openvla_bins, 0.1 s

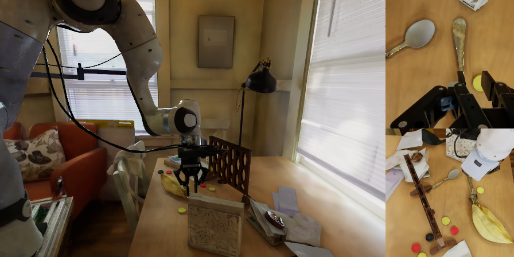R -4 242 729, 3 100 -1, -98 3 -21, 27. Camera 496, 1 -97 -23

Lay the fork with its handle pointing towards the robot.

128 128 128 128 128 128 79
